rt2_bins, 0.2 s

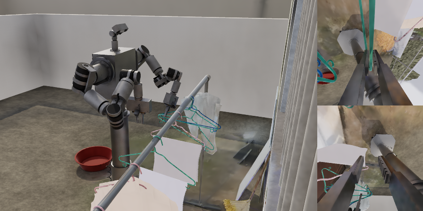R 294 -285 1443, -1 11 -99, -100 0 1, 26. L 355 26 1376, -22 -40 -89, -10 -90 43, 7. Camera 930 -1742 2125, -31 89 -34, 94 33 0

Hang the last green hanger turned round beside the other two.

0 128 128 128 128 128 128 171 138 136 139 132 119 135 255
